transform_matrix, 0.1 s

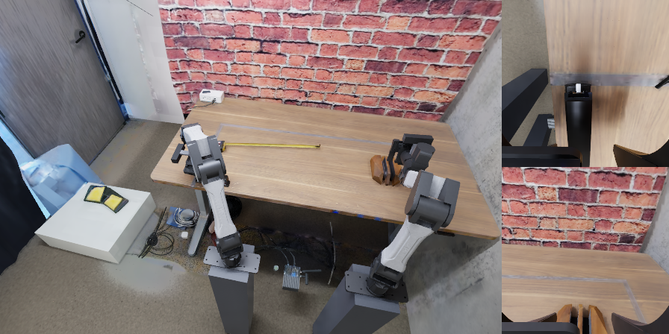R 513 -356 170, 99 -3 -15, -2 -100 7, 72. L 350 427 54, 8 -2 -100, 100 0 8, 74. Camera -404 101 946, 67 13 -73, 19 -98 0
right matrix: 0.152 -0.021 0.988 0.513 0.070 -0.997 -0.032 -0.356 0.986 0.074 -0.150 0.170; gripper: 0.072
left matrix: 0.001 0.997 0.083 0.350 1.000 0.001 -0.020 0.427 -0.020 0.083 -0.996 0.054; gripper: 0.074

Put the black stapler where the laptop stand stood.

right matrix: 0.139 -0.022 0.990 0.515 0.070 -0.997 -0.032 -0.355 0.988 0.073 -0.137 0.176; gripper: 0.074
left matrix: -0.003 0.976 0.219 0.353 0.997 -0.014 0.076 0.427 0.078 0.218 -0.973 0.118
